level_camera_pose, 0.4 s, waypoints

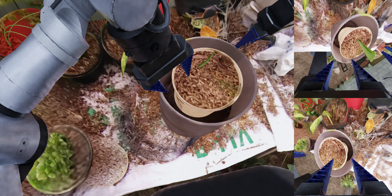R 246 485 373, -46 88 10, 78 35 52, 60. L 65 487 265, 38 92 3, 78 -34 52, 60. Camera 807, 0 91 41, 100 0 0
R561621343454588510578535552060 L516622316538592503578466552060

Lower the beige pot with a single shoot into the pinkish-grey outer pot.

R563620344455588512579534551060 L516620316538592503579466551060
